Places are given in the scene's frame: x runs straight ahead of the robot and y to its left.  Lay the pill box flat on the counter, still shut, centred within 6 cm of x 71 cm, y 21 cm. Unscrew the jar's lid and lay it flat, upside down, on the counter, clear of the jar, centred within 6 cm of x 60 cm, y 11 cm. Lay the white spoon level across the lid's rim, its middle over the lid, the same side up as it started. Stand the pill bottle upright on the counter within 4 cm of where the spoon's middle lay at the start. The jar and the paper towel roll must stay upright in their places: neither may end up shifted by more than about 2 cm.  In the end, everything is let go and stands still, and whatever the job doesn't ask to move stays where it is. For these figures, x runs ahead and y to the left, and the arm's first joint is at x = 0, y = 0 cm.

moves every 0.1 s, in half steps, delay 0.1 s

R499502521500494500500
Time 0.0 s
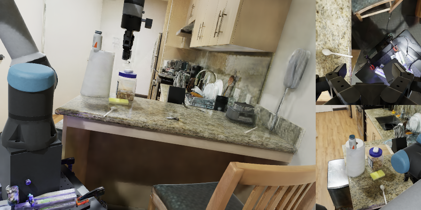C515 R468519463498600499507499400085

R498506539500490500500
R495512585500478500500
R492516613500470500500
R492518640500462500500
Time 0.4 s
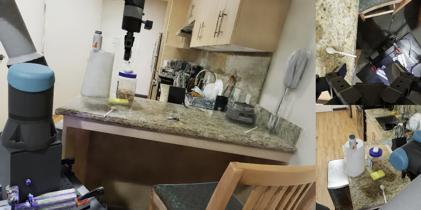C515 R468520473499600499516499401085

R490520644500462500500
R491522651500462500500
R489522650500462500500
R489522650500460500500
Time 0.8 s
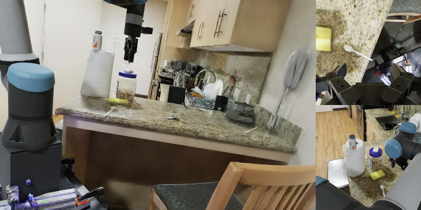C515 R467523500500600499539500408085

R489522648500460500500
R491522649499460502500
R491522649499460502500
R491524649500460500500
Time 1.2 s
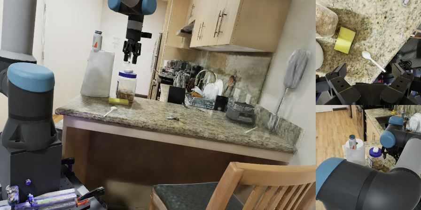C515 R465526527500600500561500421085

R489524650500460500500
R489524648500460500500
R489524648500460500500
R490524633500464500500
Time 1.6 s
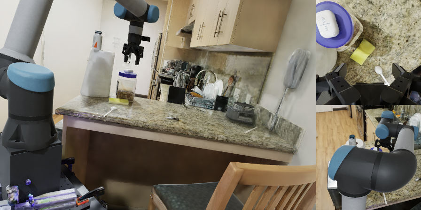C515 R464529555500600500579500439085

R489522623497468501500
R492518582497478501500
R493514553497486501500
R496510518500494500500
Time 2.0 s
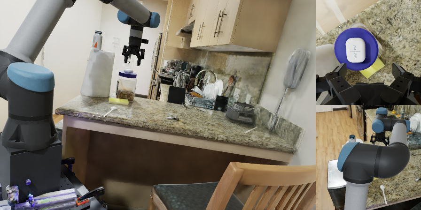C515 R463532574500600500588500453085

R495506509
R496506499
R496504499
R496504499
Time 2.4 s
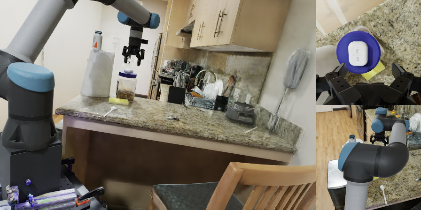C515 R462533577500600501589500455085

R496504499
R498504499
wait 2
R491512514
R484520529
R482530536500502500500
R484534535
R491538522
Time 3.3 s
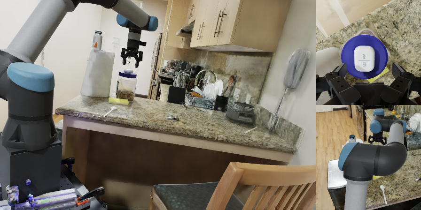C515 R460537581500600500589500455085

R496540513
R501524503500500500493
R499512502500500500493
R500502500500500500487
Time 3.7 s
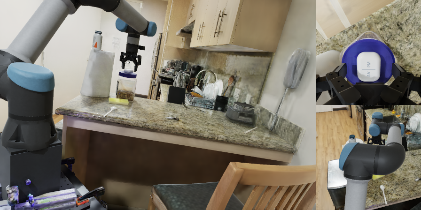C515 R459542583500600500589500455081

R501500503500502500493
R502500501500502500488
R502500501500500500494
R500500500500500500488
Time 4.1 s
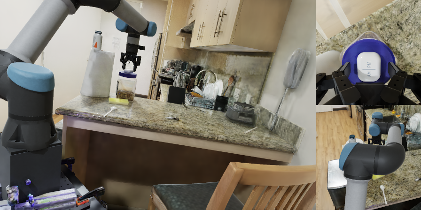C515 R459542583500600500589500454070

R502496501500500500493
R502498501500500500460
R502498501500500500460
R500500500500500500460
